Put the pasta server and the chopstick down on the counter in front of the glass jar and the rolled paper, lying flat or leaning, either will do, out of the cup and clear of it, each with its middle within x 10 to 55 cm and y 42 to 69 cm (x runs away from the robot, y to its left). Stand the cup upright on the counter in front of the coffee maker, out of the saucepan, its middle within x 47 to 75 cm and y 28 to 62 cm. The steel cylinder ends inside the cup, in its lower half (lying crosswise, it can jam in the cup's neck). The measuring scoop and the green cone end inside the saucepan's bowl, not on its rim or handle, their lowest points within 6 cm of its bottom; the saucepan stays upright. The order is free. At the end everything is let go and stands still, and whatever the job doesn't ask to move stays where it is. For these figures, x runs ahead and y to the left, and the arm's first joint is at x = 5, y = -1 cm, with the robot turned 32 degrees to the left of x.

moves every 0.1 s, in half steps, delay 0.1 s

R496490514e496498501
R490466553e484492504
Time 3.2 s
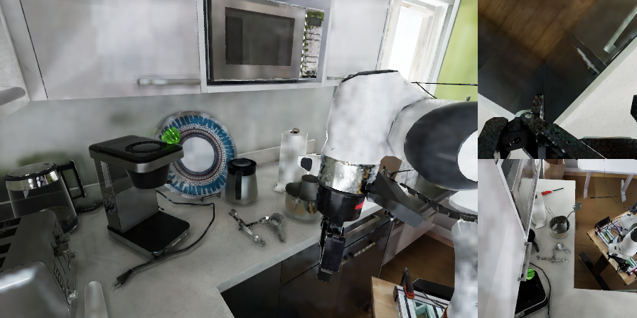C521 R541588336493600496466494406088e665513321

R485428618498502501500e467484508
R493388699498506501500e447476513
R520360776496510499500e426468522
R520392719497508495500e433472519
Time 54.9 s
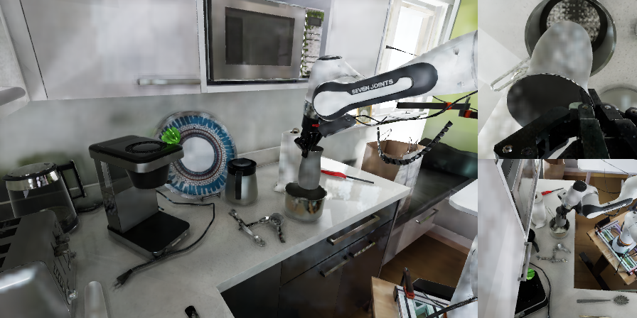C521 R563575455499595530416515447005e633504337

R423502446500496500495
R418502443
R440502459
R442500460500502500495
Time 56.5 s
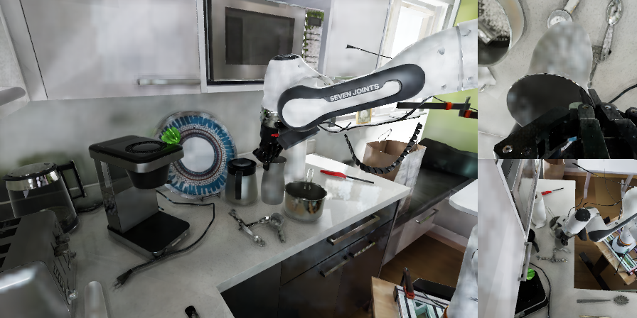C521 R523576427495596529423515437005e624505338

R436500462502502499495
R427500456
R441500466
R439500465502504499495
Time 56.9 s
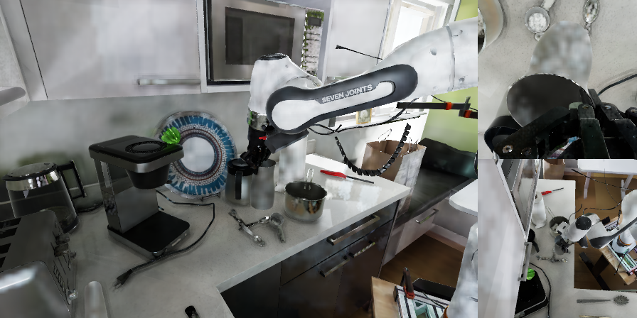C521 R513577420494596528425514436005e620505340

R436500467504502499495
R427498462
R442498470504502499495
R438500469
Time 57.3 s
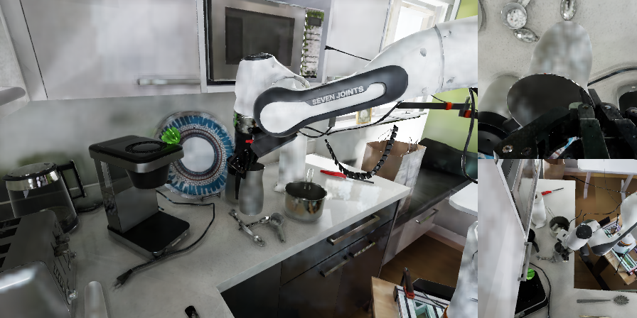C521 R503577413493596527426514434005e615506342

R436500468505502497495
R427500462507502498495
R440500469506504500495
R438506467504504499495
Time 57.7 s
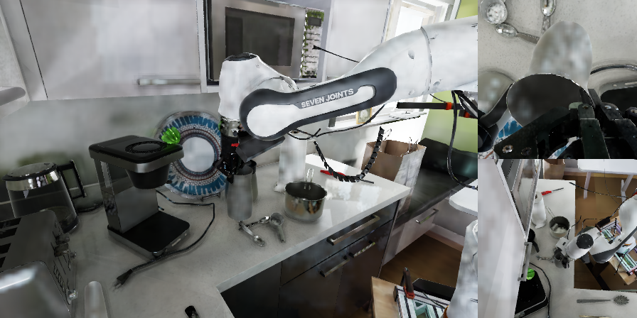C521 R494578407493596527428514432005e610508343

R437510465504502499495
R430512459
R442510468
R441516464504502499495
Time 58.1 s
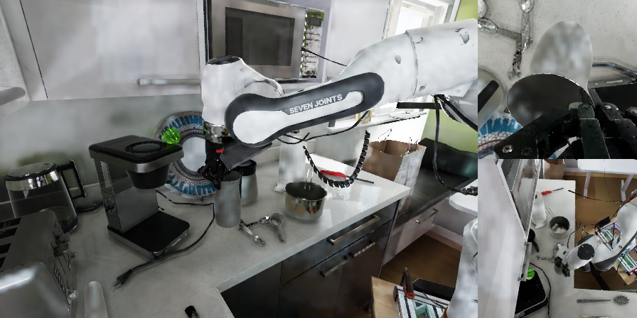C521 R485580400492596527429514430005e604510345

R442522462
R437526456506502500495
R449522466506502500495
R448528461
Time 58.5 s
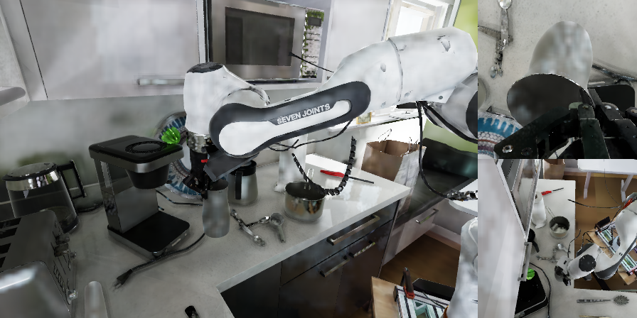C521 R476584393492596527431514429005e598512346

R449532459504502501495
R444538454
R453528465
R451538466505502503495
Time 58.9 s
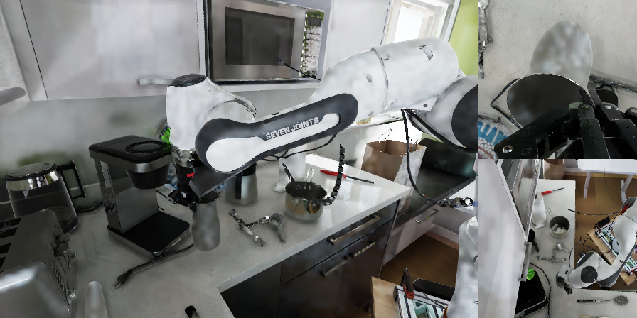C521 R470589385493596526433515428005e593515346

R451544468505502503495
R454544471505502503495
R462548480505502505495
R470552490504502507495
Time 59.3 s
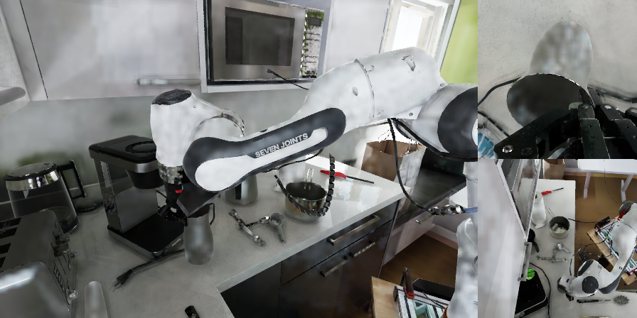C521 R465597379494596527434516427005e588518347

R479548501504504507495
R486546505504504507495
R493538504505504505495
R497532505507504506495
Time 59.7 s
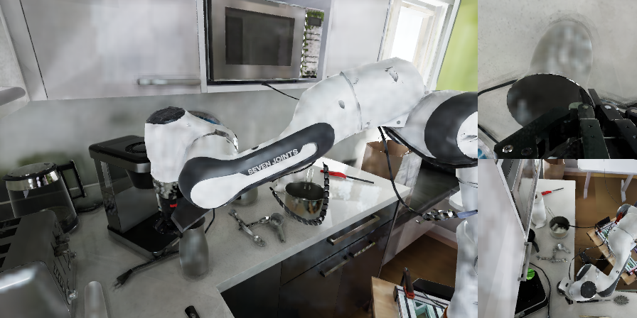C521 R462604378494596526434516426005e584520348

R498518506507504506530
R498508506506504508530
R499500504504504507528
R501502502504504507519
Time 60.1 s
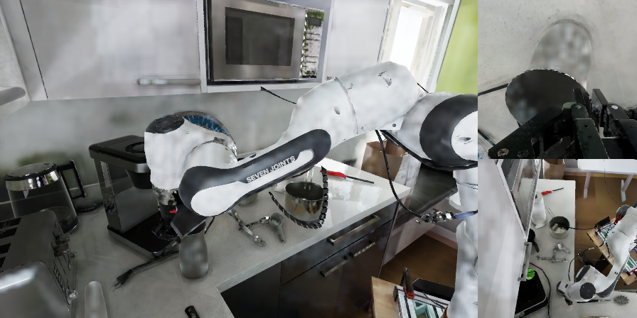C521 R461607378493596527434516426021e583521348

R503502503505504505510
R503502503505504505500
R506502502503504505500
R506500500
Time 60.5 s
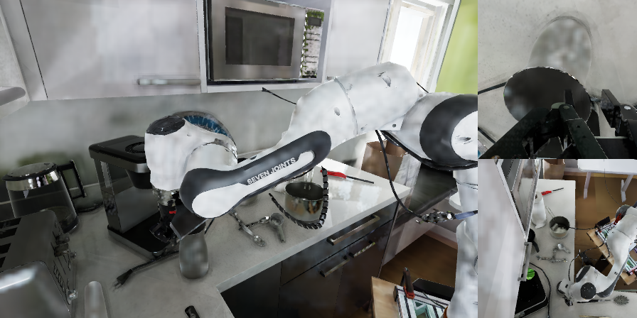C521 R461608379492596528433516427035e583521348

R508498500
R508496502
R506496502
hold
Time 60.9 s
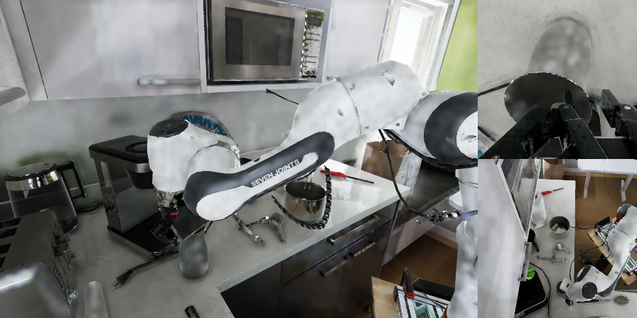C521 R461608379491595529432515428035e584520348

R499478502
R498460499
R496424499499500498507
R497396497499500498507
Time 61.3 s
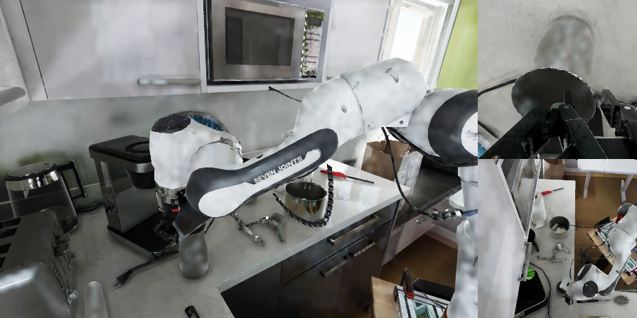C521 R462605379490595529432515428036e586519347

R499394496497498495508
R498404491495496495500
R499440489493496494500
R497472489494496492500
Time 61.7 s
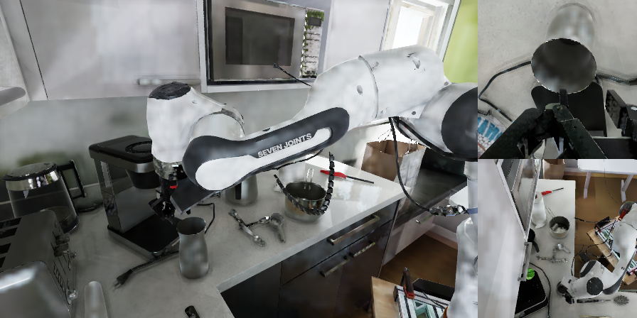C521 R462589380489594532430515430044e588517346

R496496491494496492500
R496506491494494492500
R494506490494494492500
R494506490494494492500
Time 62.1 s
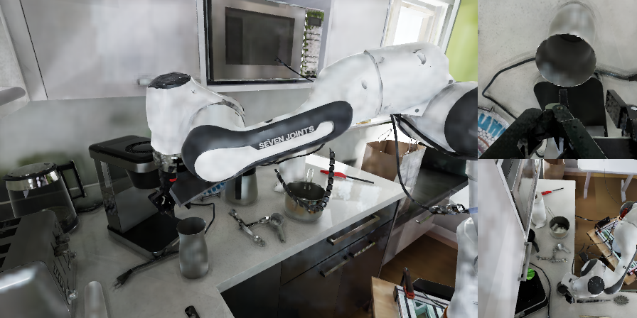C521 R462587380489594532430516430044e589517346

R492504492493496494500
R489502493495498497500
R490500497
R494500498
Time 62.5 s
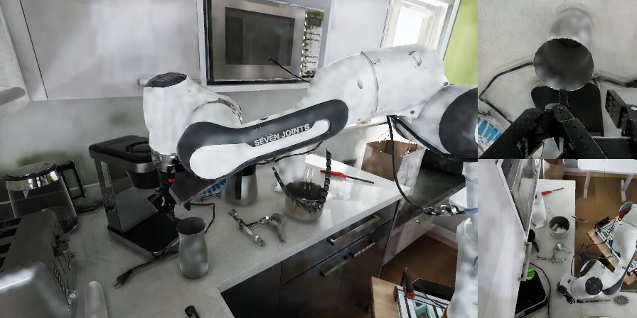C521 R462587379492595529432516428044e587518346

hold
hold
hold
hold
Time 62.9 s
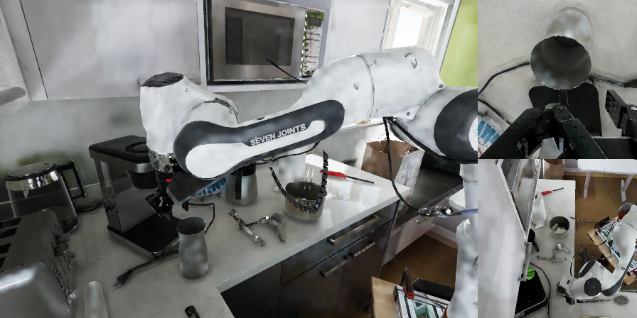C521 R461588379492596528432515428044e586519347

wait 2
R506500508502500501500e506496500
R515500529504496499500e512492501
R532502560507492496500e522486504
R552506599510488494500e535480507
R578508633513482491500e549472509
R602510660515478490500e566464509
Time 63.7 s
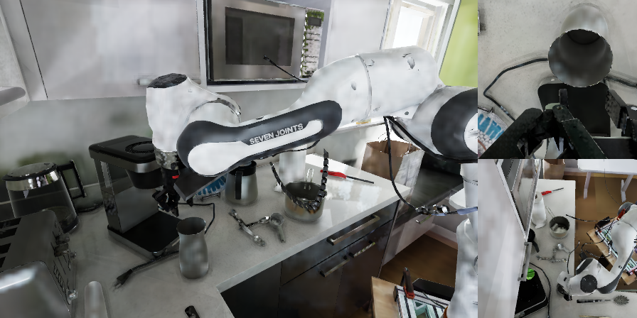C521 R464588387494595530435519426044e587518348

R627512677516474488500e578460508
R653514686516472486500e590456505
R678516686515470483500e598454499
R702520680513468483500e604454490
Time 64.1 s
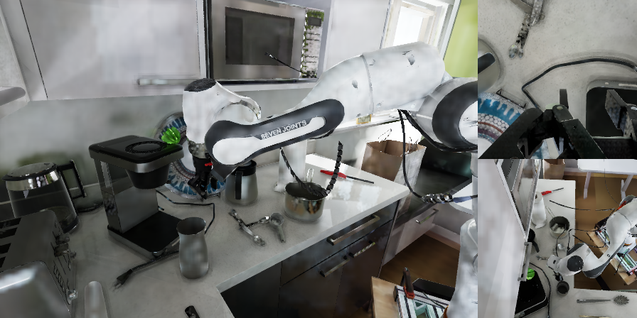C521 R481590415499594535446529421044e595515350

R720522668511466482500e610456484
R732526649509466482500e612458476
R738530625507466483500e612462470
R736532600506466485500e609466463
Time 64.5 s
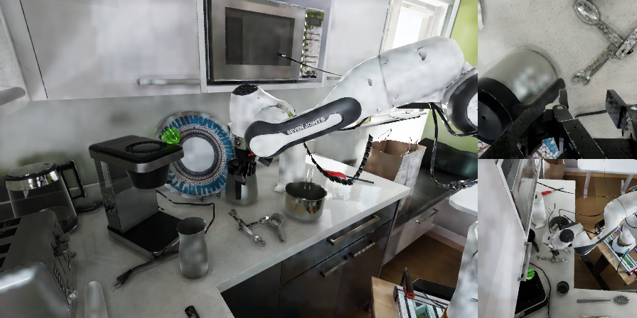C521 R512593443504593538461536415044e607510351

R728534575506468487500e604470457
R715536549503468488500e599476454
R692536526503470490500e591480454
R661534508502472494500e580484455
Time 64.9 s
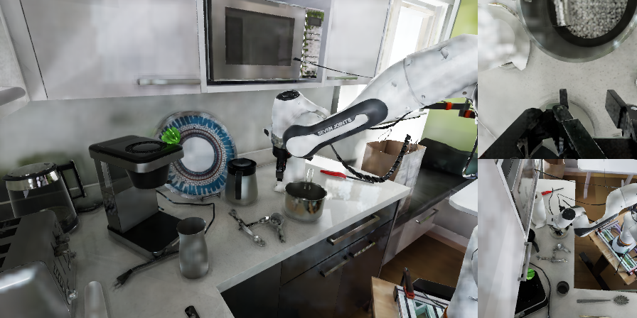C521 R546598459507592538475538411044e619507349

R630530495501476496500e569488458
R600524491502480499500e557492464
R565516488504484501500e543494470
R536510489506488502500e529496477
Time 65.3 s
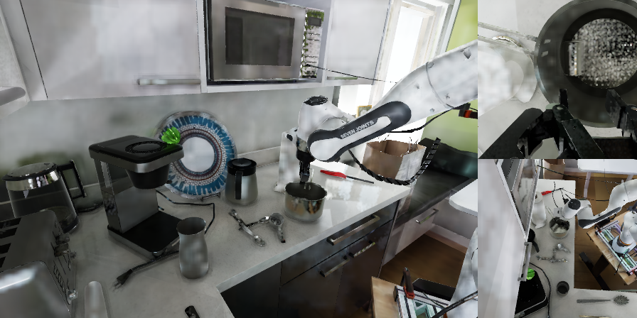C521 R566603461507593536485537408044e627505345

R515504490506490502500
R506502491506492502500
R503502495506494502500
R503500497506496502500
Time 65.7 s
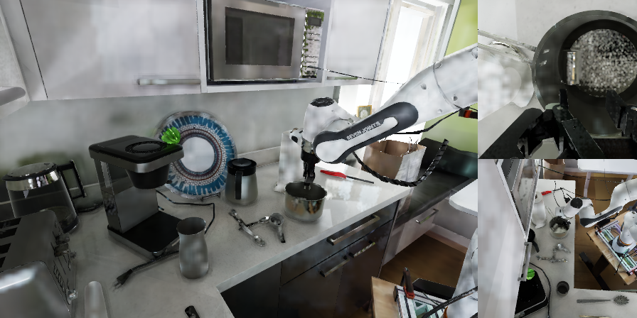C521 R569603460506593536488537408044e629505344

R503500497505496503500
R505500495505496503500
R505500495
R505500497
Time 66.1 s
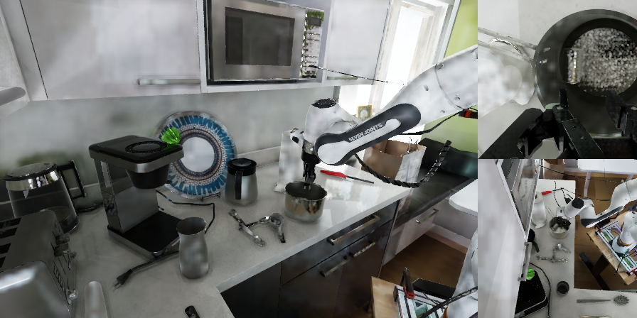C521 R569604460505592538489538408044e630505343

hold
hold
hold
hold
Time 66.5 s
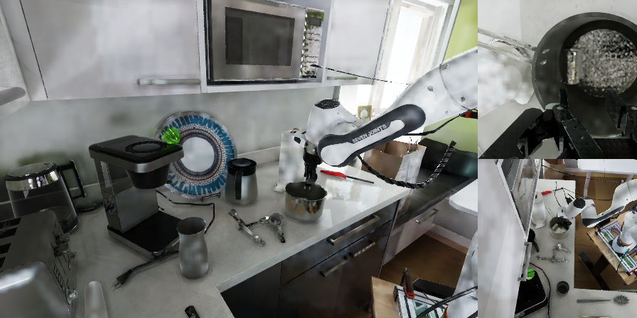C521 R570603459504592539489539409044e630505342

hold
R499518510
R499536518
R501562529
R502584538
R503580536
R502576538
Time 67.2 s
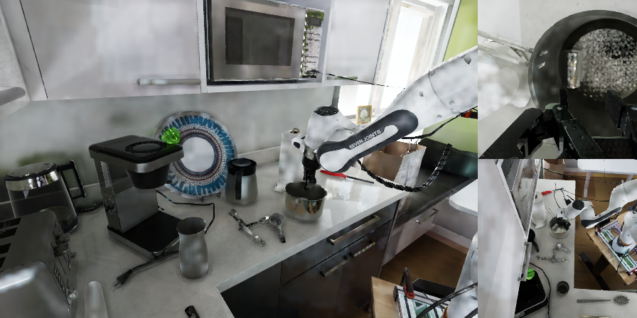C521 R570610462503592539489539409044e628505345

R501566535499502498500
R501556533
R500546531
R499532529
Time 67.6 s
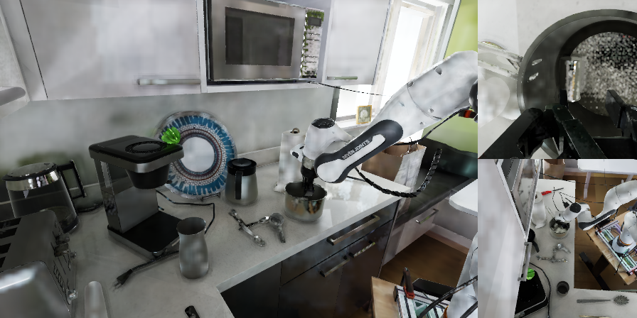C521 R571620465504592538489538408044e623507351

R499526529
R497522526
R497522526
R497522526
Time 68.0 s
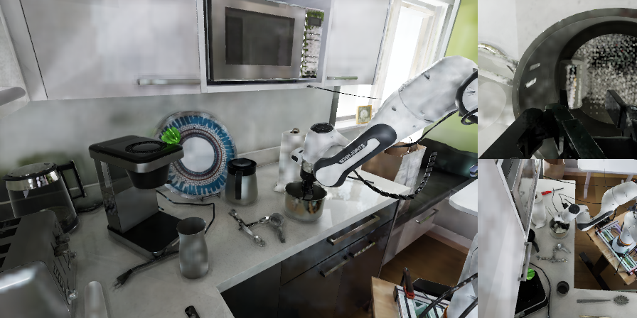C521 R571624466504592538489538408044e620507354

R497522526
R497522526
R498516522
R497512520
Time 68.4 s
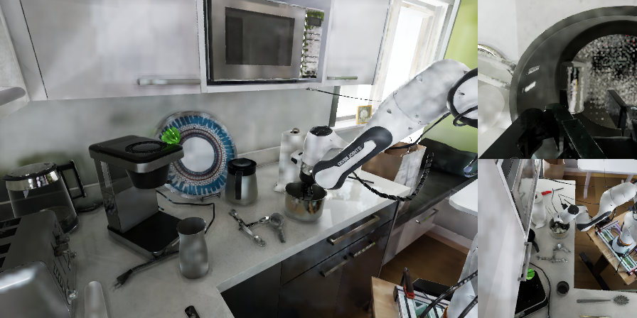C521 R571626467504592538490538408044e619508356

R497506518
R497504518
R498502516
R498504516
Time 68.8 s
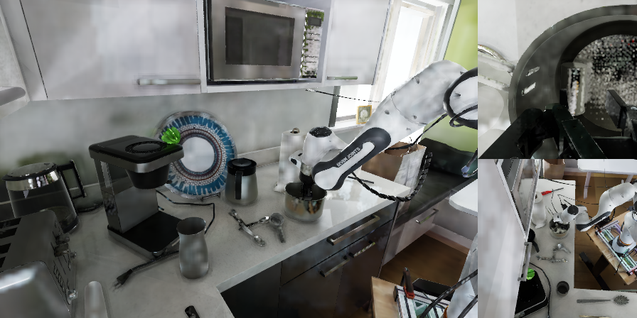C521 R571627468504592538490538408044e618509356

R496504514
R495504509
R495504503
R494502498
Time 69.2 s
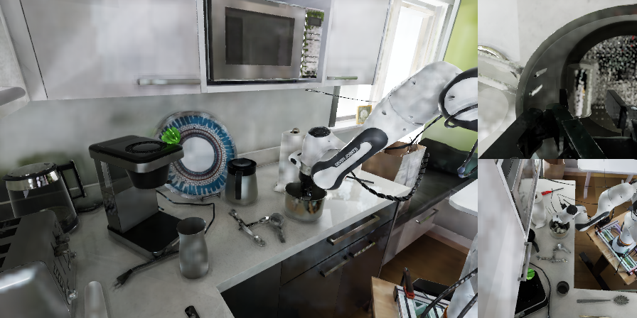C521 R571628470505592539489539409044e617509358

R495500497
R497498495
R499498496
R501498496
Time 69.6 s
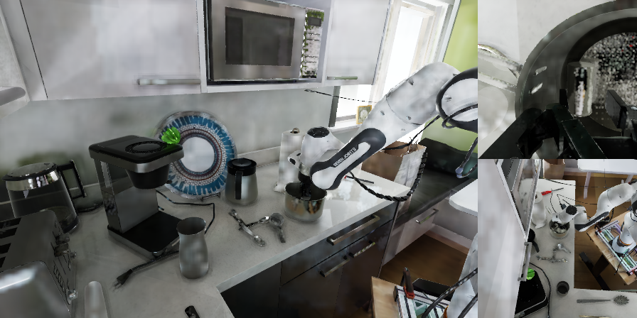C521 R571628470505592538489539408044e616509358

hold
hold
hold
hold
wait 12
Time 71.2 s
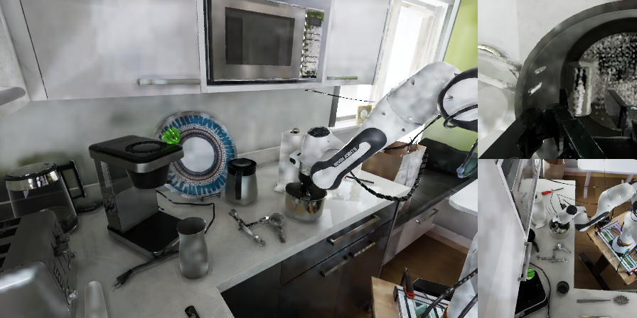C521 R571628470505592538489539408044e617509358

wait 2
R500514506
R501526511
R502536517
R500542523
R497544526
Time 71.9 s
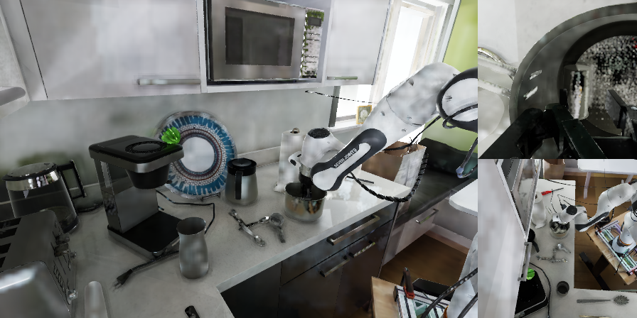C521 R571629469505592538489538408044e616509358

R497544526
R496536524498500501500
R494526521493500502500
R496522515489500501500
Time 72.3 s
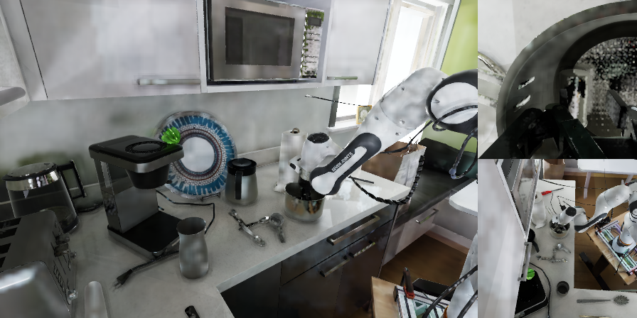C521 R571633470504593537488537408045e614511361

R497522510485498500500
R498524506482498497500
R498524501480498497500
R499528498480498497500
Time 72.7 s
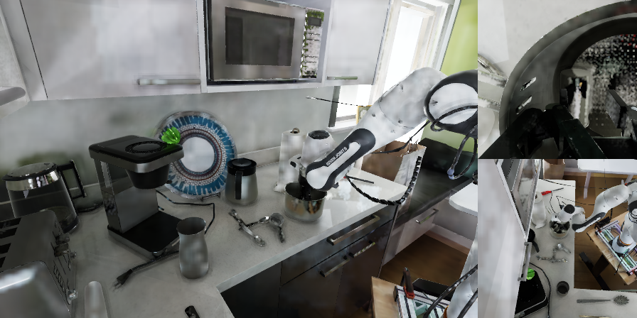C521 R571633470502595532487532406045e614511361

R498530493480498499500
R499532489480498499500
R499534487478498498500
R500538484476498496500
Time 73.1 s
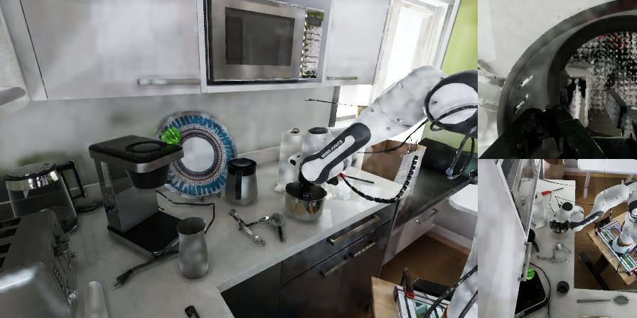C521 R570633469500597525487524404045e614511362

R500540484476498496500
R501540488481498495460
R502542492486500496460
R503544495489500495460
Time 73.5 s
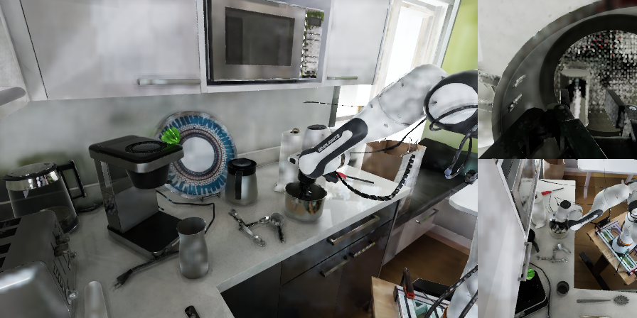C521 R570632467500598518487518403037e614511362

R505548491489500495468
R505550489489498495478
R506552487489498495484e483514526
R500500500500500500500
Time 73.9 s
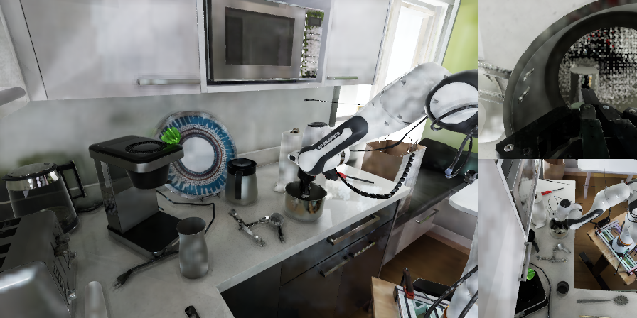C521 R569631468499598519487518403001e614511361

R500500500
hold
hold
hold
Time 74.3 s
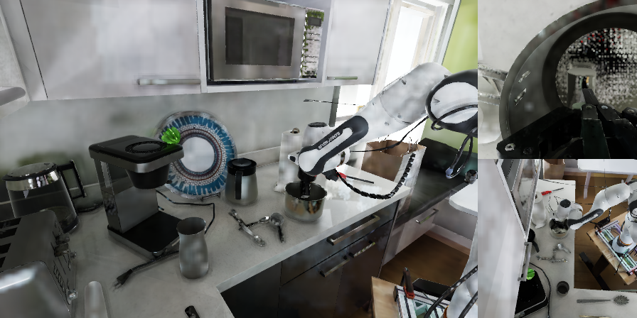C521 R570631467499598518487518403000e614511361

hold
hold
R503500505
R503500505
R503500505
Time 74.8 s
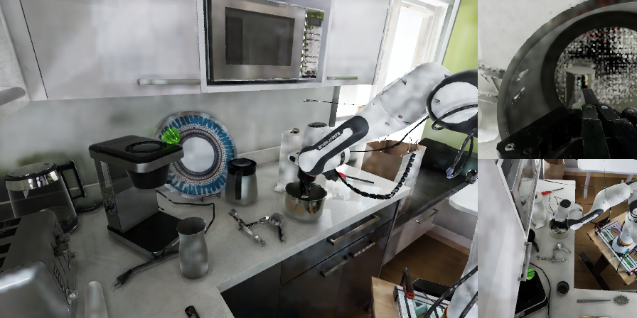C521 R569631467499598518487518403000e615511361

hold
hold
hold
hold
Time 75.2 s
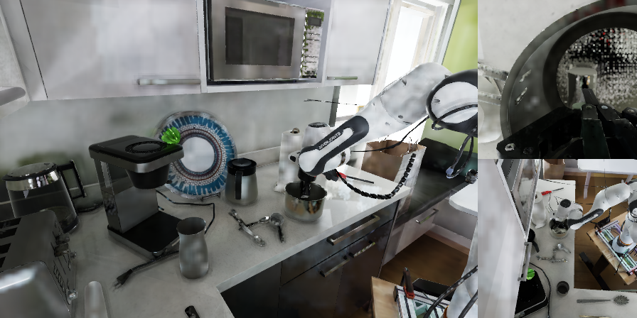C521 R569631468499598519487518403000e615511361

R500500500498500499540
R500500500498502499540
R500500500498502499540
R500500500498502499534
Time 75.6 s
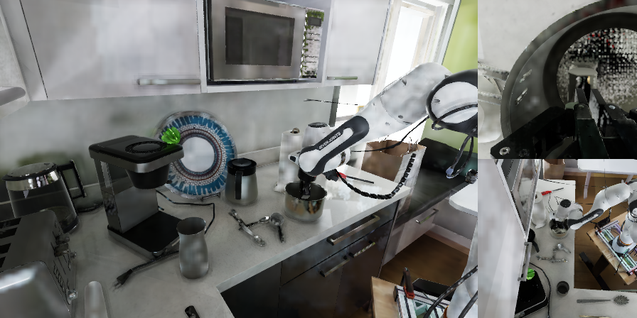C521 R570631468499598519487519403016e615511361

R500500500498500499525
R500500500498500499515
R500500500498500499506
hold
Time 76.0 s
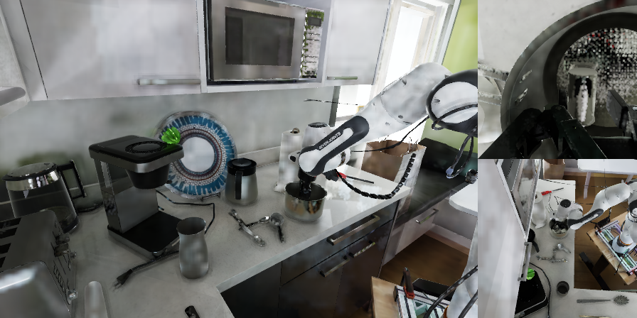C521 R570631468499598519487519403046e615511361

hold
hold
hold
hold
hold
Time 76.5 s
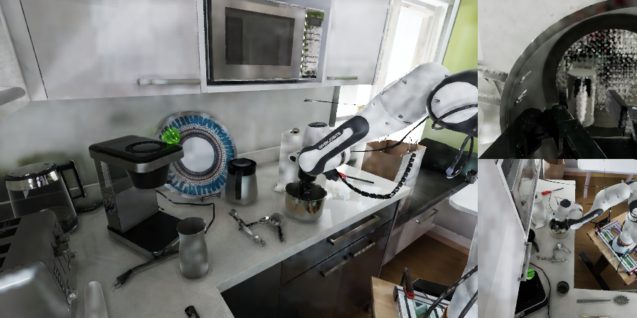C521 R570631467499598518487518403046e615511361

hold
R498504499502498499500
R497506497503496495500
R497508497506492493500
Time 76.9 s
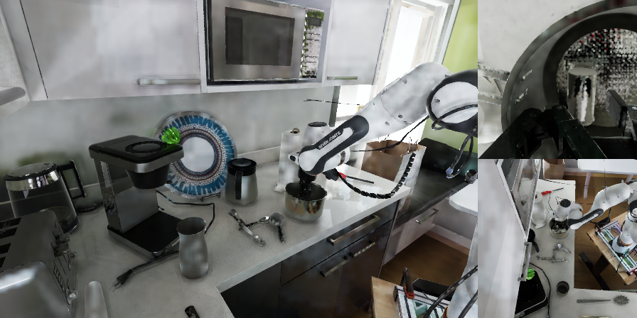C521 R570630467499598518487518403046e615511361

R497510495506492493500
R499516498506494493500
R499522498505496495500
R498526501
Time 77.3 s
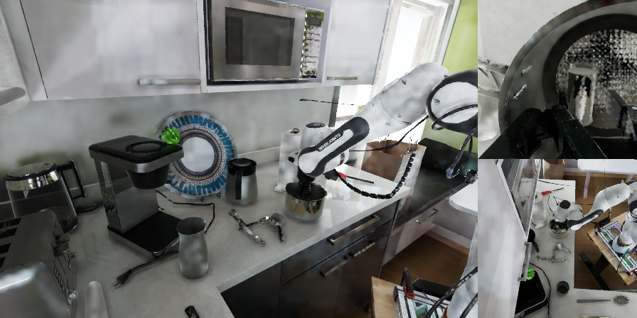C521 R570631467502598519491519402046e614511361

R497528503
R495524505
R497524505
R496524507506500502500
